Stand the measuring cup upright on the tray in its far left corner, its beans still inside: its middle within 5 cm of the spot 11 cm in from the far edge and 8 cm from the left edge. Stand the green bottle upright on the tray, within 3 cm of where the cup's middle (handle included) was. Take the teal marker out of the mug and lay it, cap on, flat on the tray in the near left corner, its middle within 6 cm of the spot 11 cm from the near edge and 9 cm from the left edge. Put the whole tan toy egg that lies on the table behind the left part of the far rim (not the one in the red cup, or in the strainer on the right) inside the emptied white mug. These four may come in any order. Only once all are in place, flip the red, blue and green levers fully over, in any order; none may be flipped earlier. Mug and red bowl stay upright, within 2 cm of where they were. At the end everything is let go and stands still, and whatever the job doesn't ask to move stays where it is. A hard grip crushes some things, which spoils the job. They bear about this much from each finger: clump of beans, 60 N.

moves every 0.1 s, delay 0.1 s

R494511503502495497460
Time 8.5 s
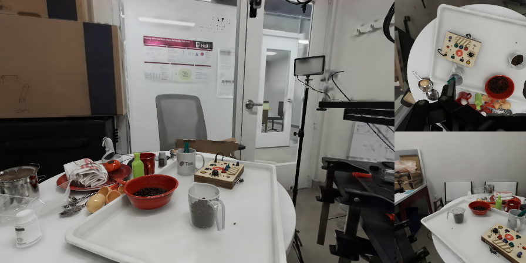C510 R544442405500599511486511402083e640379325

R489522507504491495460
R483533511506486492460
R478539514507483491466
R476542516507481490476
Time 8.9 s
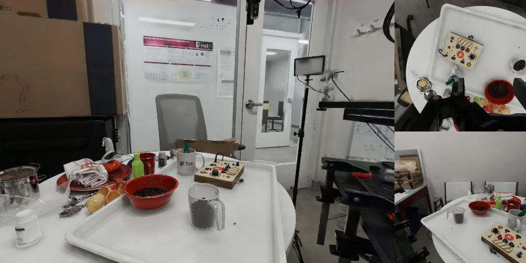C510 R542449407504599514496515401053e636379327

R476541516507481490485
R476540517508481490494
R477539517508481490500
R476538516508480490500
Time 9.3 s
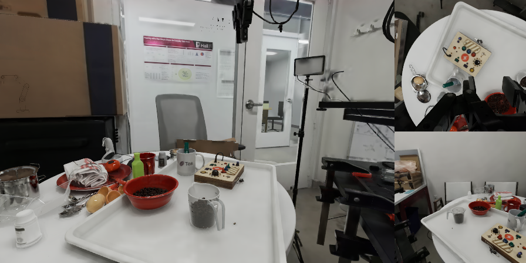C510 R536460410510597521512520403038e629378330

R476538516507480490500
R476538516507480490500
R476539516507481490500
R476539516507481490500
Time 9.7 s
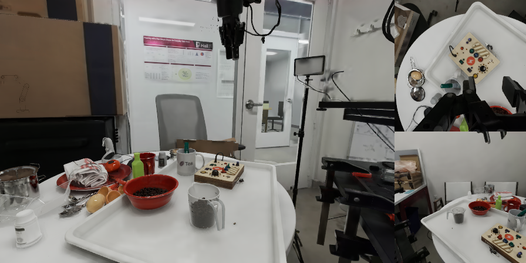C510 R529473414516594531534524409038e618379334

R476539516507481490500
R475539516507481491500
R475538516507481491500
R474538516507480491500
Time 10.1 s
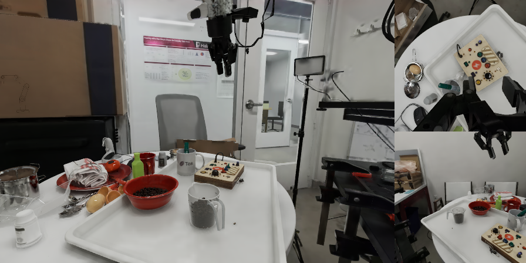C510 R523486418518590540552526419038e608381338

R474537516507480490500
R473537517507481490500
R471537518507481490500
R470537518507481490500
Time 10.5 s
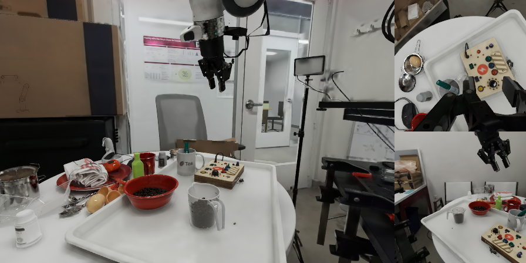C510 R519496421519586548567525430038e600384341

R469538519507481490500
R469538519507481490500
R469538519507481491500
R469538519508481491500
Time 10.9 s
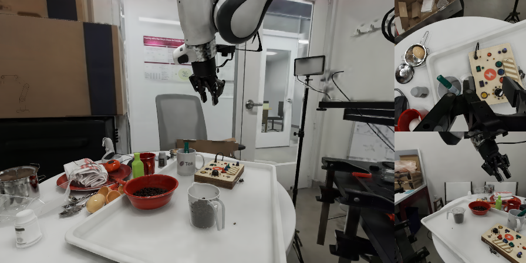C510 R513508424518580557580521445038e590390345

R469538519508481491500
R469538520508481490500
R469538520508481491500
R468539520508481491500
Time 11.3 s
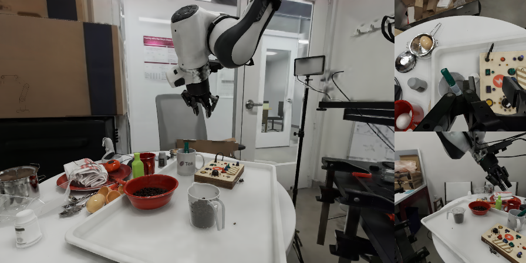C510 R506520428514575565591516462038e580397348

R468539520507481491500
R475527516505487494500
R475525515505488494500
R476521514505488495500
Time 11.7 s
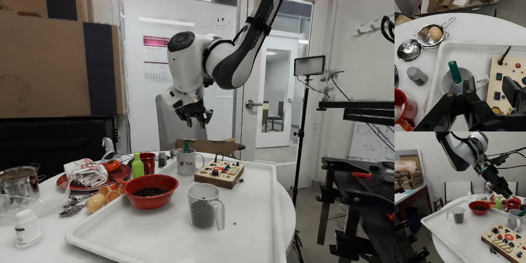C510 R501532432510570571597509478038e571406350

R476520514505487495500
R481515511504490496500
R483514511504491497500
R484512510504492497500
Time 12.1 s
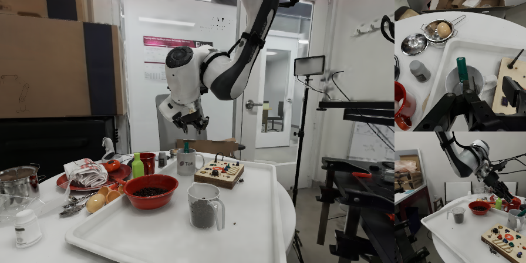C510 R497537434507567574599505487038e567411351

R484510509503492497500
R485510508503493498500
R485509508502493498500
R486508508502494498500
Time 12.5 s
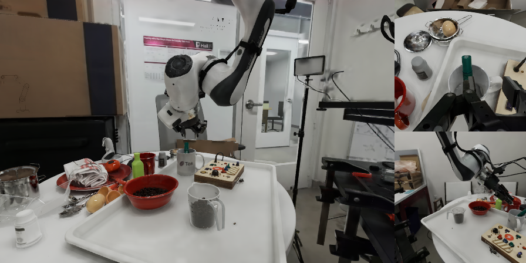C510 R495540435505565576600502492038e565414351

R487508508502494498500
R487507507502494498500
R488505506502495499500
R490503505502496500500
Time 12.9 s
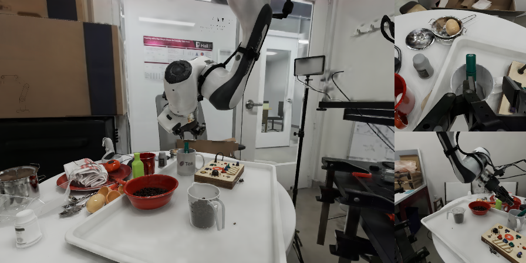C510 R494542436504564577600500495038e563416352

R491501505501496500500
R492500504501497500500
R492499504
R492499504
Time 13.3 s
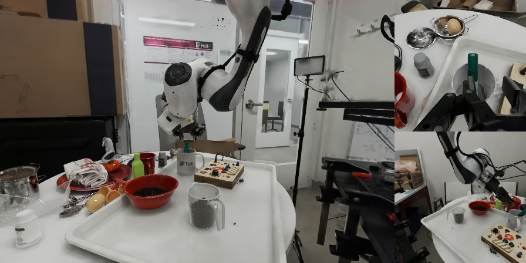C510 R493543436503564577600500496038e563417352

R493500503
R496501502
R498501501
hold
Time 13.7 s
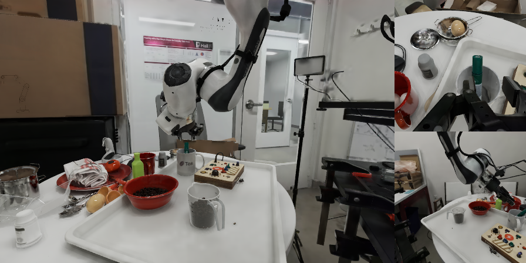C510 R491543437501563577600500498038e562418351

hold
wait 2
R500499512500499500500
R499499524500498500500
R498508531500497500500
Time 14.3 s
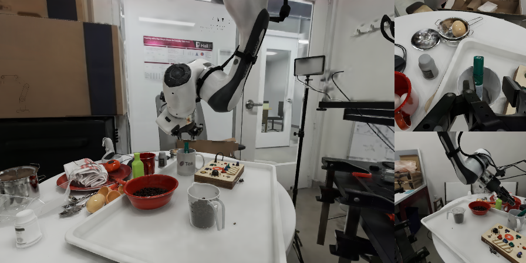C510 R491542439501563578600500500038e562419352

R499517531499497501500
R499523527499497501500
R498525521
R497522517
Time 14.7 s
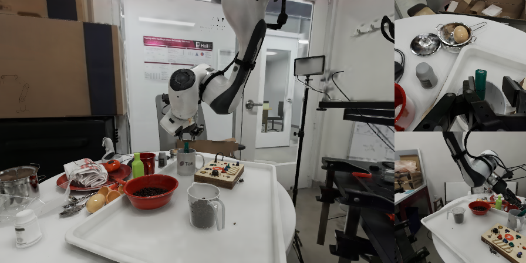C510 R491546446498563578600499503038e561422355

R496517513500499501500
R496513511
R497509509
R498508509
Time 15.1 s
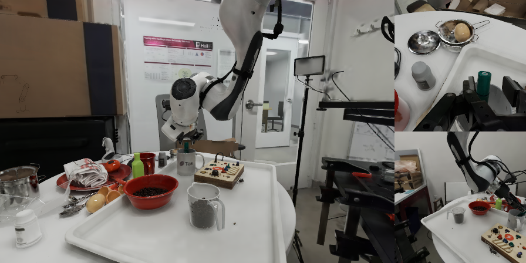C510 R491550450498563578600498505038e560427357

R498508509
R499509510
R499509510
R500508508
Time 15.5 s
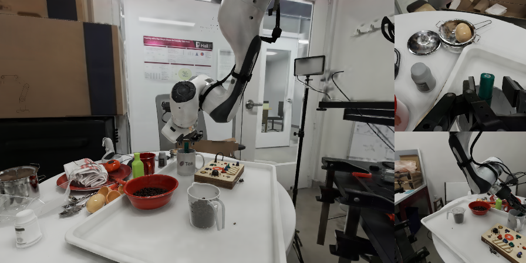C510 R490552452497562578600498505038e559429358

R500506506
R500504504
R499502503
R500501503
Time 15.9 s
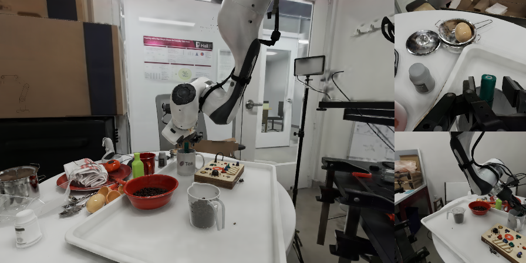C510 R490553453497562578600498505038e559430359

R500501502
R500502501
R500502499
R499502498
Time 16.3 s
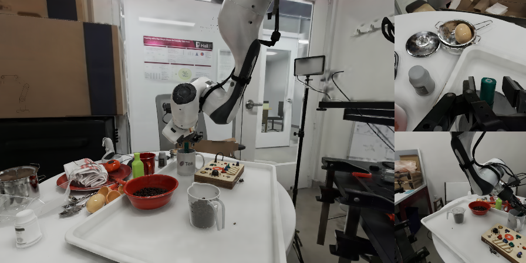C510 R490554454497563578600499504038e559431360

R499501498
hold
hold
hold
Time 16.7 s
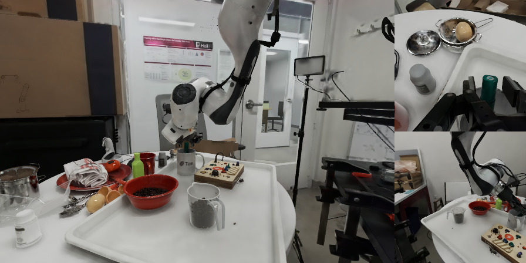C510 R490554453497563577600500504038e559431360

hold
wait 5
R501499501500500500462
R501499501500500500462
R501499500500500500464
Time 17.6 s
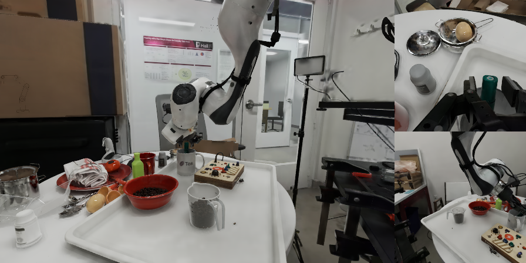C510 R490554453497563577600500504031e559431360

R501499500500500500473
R500499500500500500480
R500499500500500500480
R500499500500500500481
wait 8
R500481501
R500464503
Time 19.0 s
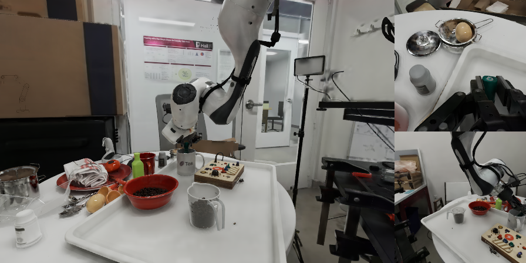C510 R490554453497563578600500504019e560429360

R501443505
R505429505
R513433490496504500490
R520442474493508501490
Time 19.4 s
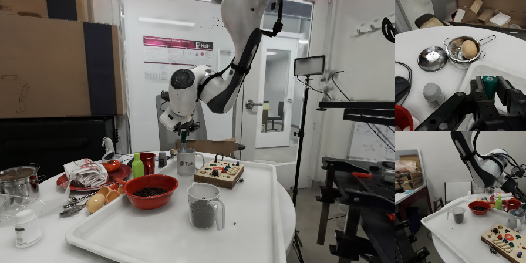C510 R487536457494561579600503505019e563422359

R525465457491512502490
R528484445490513502490
R529497441490514503490
R529503440490514503490
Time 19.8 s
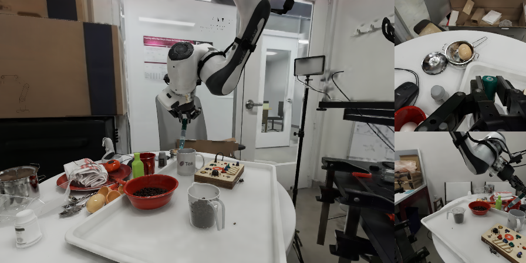C510 R490528447499567574599509494019e569411356

R529504441490515504490
R528503443491516505490
R528502443491516505490
R528501443491516506490
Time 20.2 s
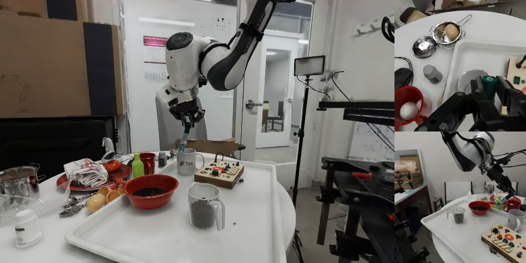C510 R495530432504574568597514479019e572406352

R528501444491516505490
R528501444491516505490
R528502444491516505490
R528502444491516506490
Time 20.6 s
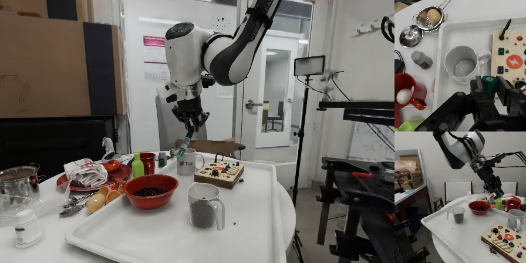C510 R499532418508580560592518465019e575401348

R528502444492516506490
R528502445492516505490
R527502445491515505490
R527502445491515505490
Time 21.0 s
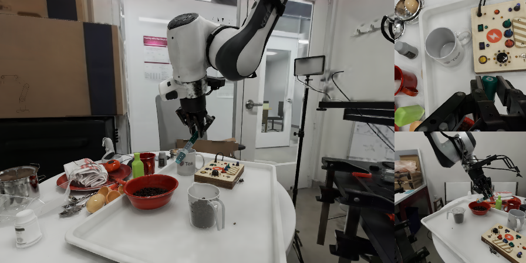C510 R503534405509584553585521452019e578398346

R526502445491515506490
R525502446491515506490
R524503445491515507490
R524505445491515507490
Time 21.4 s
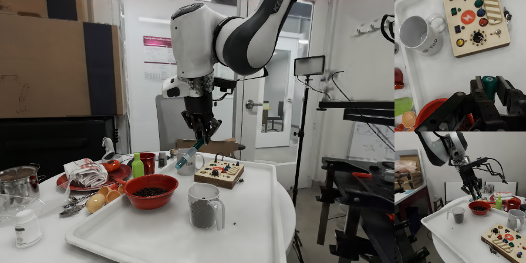C510 R507536391511588545576521439019e581395343

R523506445491515507490
R523507446491515507490
R522508446491515508490
R522508447491515508490
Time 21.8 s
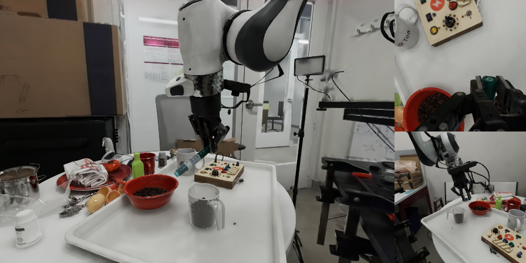C510 R512539375510593536564521426019e583392340

R522510448491515508490
R522511448490515507490
R522512449491515507490
R521514450491515507490
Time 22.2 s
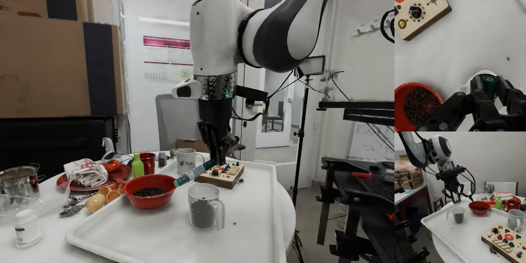C510 R516543361507596526551519416019e584391338

R521516451491515507490
R520517453491515507490
R519522455491515507490
R518527457491515507490
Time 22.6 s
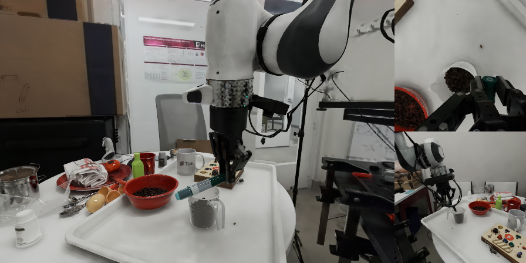C510 R520548348503598518537515409019e583392336

R517531459491515507490
R516538465492515506490
R514543470492515506490
R512545474492514506490
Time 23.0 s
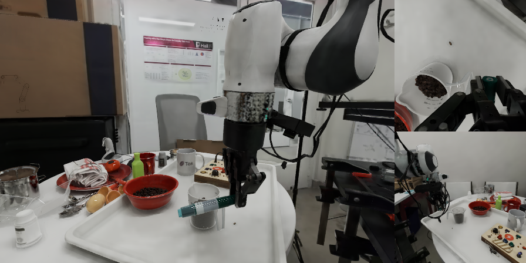C510 R523557336497600508522509403019e578396334

R509546481493513505490
R507543488495511504490
R505537494496509504490
R501532497497508504490
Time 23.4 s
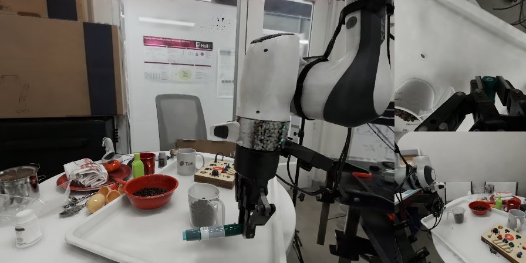C510 R526567331493600502512503401019e569403330

R498526500498507503490
R498522501499506503490
R497516502500504502490
R498514502501503501490
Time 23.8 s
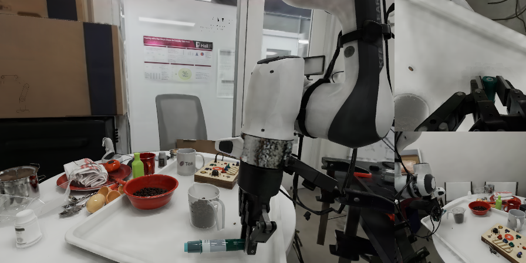C510 R527574330490600499506499400019e563410328

R498513503
R498512503
R498513503
R498513503
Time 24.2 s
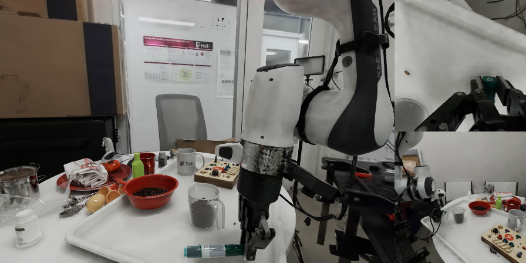C510 R527576329490599499505499400019e561412327

R499511503
R499508504
R499506504
R499504504
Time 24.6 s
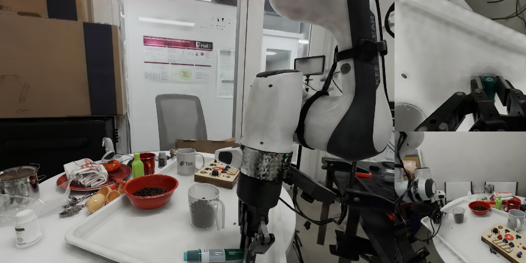C510 R526578329490600499505499400019e559414326

R499503504
R499503504
R500503503
R500503501
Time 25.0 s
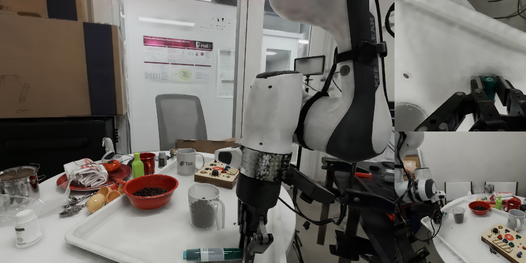C510 R526579330490599500504500400019e559415325

hold
hold
hold
hold
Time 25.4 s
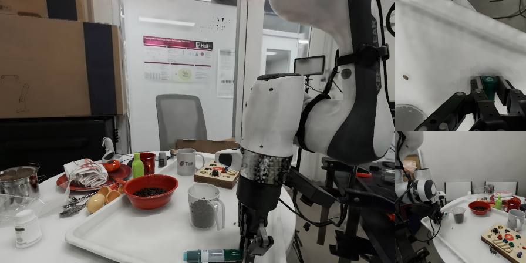C510 R526580330490599500504501400019e559416324

hold
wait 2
R500499500499500500514
R500499500499500500513
R500499500499500500513
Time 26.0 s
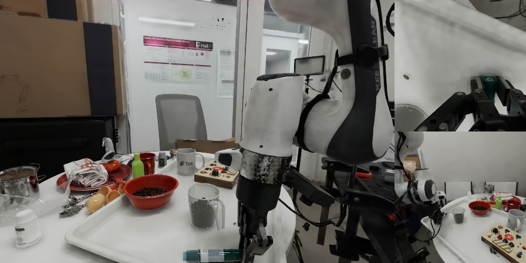C510 R526579330489599500503501400025e558416324

R500499500499500500507
hold
hold
hold
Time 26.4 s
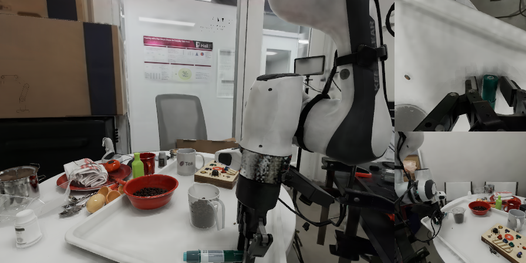C510 R526579331489599500503500400032e558416325

hold
hold
hold
hold
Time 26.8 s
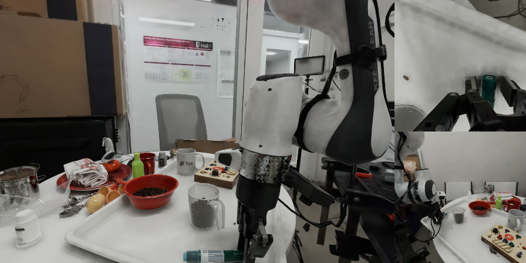C510 R526580330489599499503500400032e559416326

R501486500
R501472500
R500459502501503499500
R502449505502507497500
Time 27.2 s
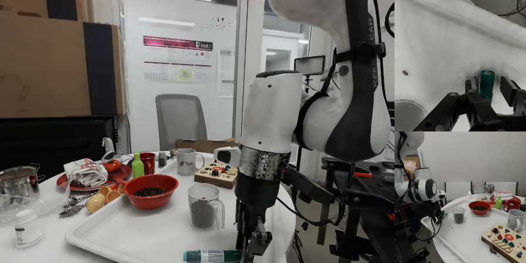C510 R524576330488599499503499400032e562412327

R500444508503510496500
R498443510503511495500
R495446514503512495500
R493450517503513495500
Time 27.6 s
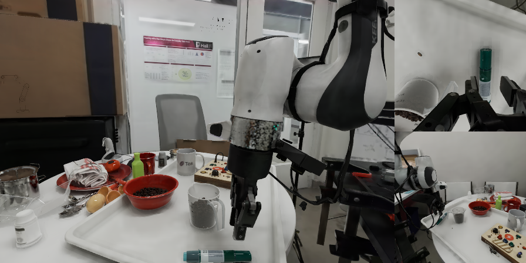C510 R520562332490600501496501400032e572401333

R489456519502514495500
R487461519502513495500
R482466520502512494500
R478470521502511494500
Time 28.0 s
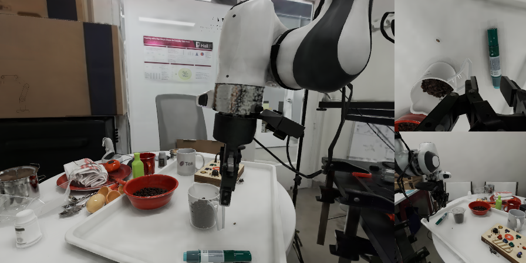C510 R514550339493600504482503402032e582393338

R474475522502511494500
R472479521501511494500
R482487513500508495500
R483497511500507495500
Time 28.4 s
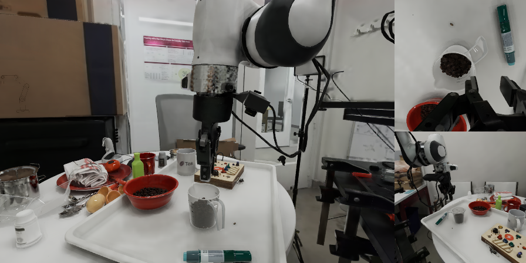C510 R506542346496600507473506404032e584392338

R484506509499507495500
R483511509499507495500
R487513505499506496500
R492518502499506496500
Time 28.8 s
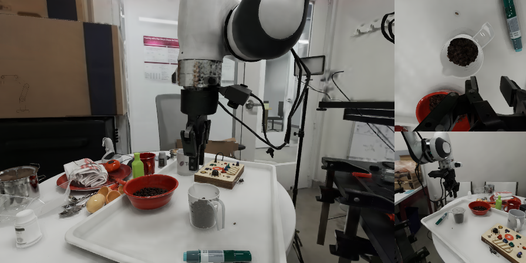C510 R500541351498600509468507405032e582393340

R497521499499506496500
R499522497499507495500
R499521497499506496500
R498519496500506496500
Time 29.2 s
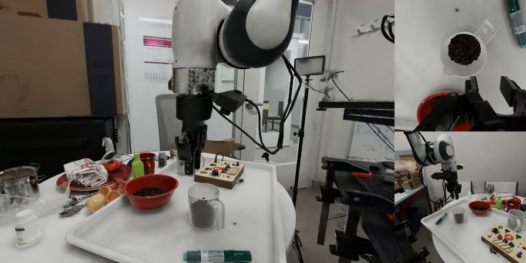C510 R499545352500600508465507407032e579396341

R498518496500505496500
R498517496500505496500
R498517495501505497500
R499514495501504497500
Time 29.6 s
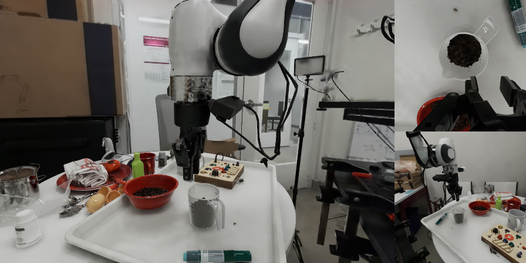C510 R499547353501600508463507407032e577397342

R500511495501503497500
R500508495501503497500
R500507495501502497500
R501507495500502497500
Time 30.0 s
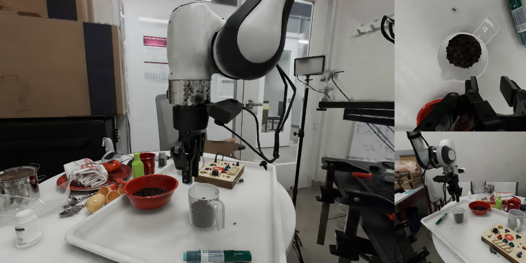C510 R498549353501600508462508408032e576399342

R501507495500502497500
R501506495500502498500
R501505496
R500502498
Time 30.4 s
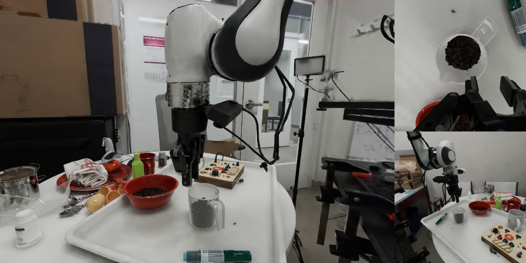C510 R499550352503600508461509408032e575399341

hold
hold
hold
hold
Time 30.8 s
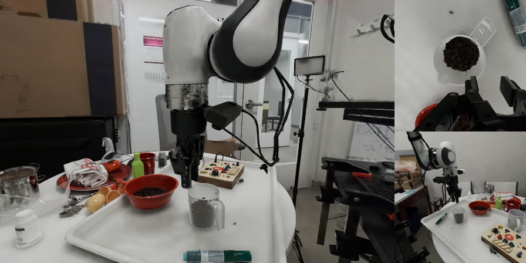C510 R498551352503600508460509409032e574400340

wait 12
R509505499
R517511497
R516519497
R511523498
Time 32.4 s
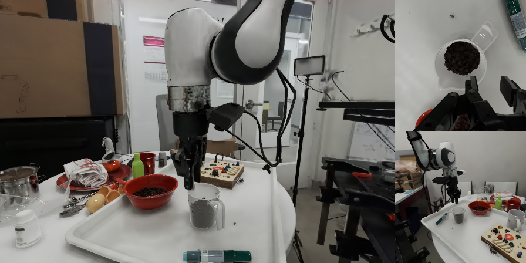C510 R501552351505600508460509409032e574400340

R505524500
R500522500
R497522500
R496520500
